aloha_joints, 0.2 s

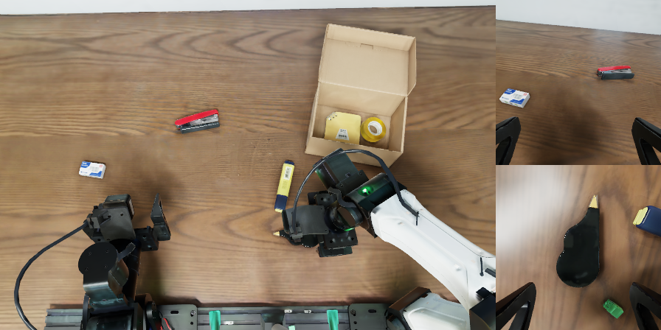R joints 30 80 43 -46 -15 -66, 177 -92 58, -5 28 -96, 99 14 -1, 79. L joints 7 0 8 -28 4 -2, 218 264 138, 93 4 -36, 7 -100 6, 93. Camera 28 37 895, 33 1 -95, -1 -100 -1
[0.116, 0.007, 0.132, -0.493, 0.077, -0.030, 1.00, 0.531, 1.400, 0.748, -0.803, -0.265, -1.145, 0.85]

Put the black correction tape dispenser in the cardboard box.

[0.116, 0.007, 0.132, -0.493, 0.077, -0.030, 1.00, 0.535, 1.393, 0.746, -0.801, -0.289, -1.136, 0.85]
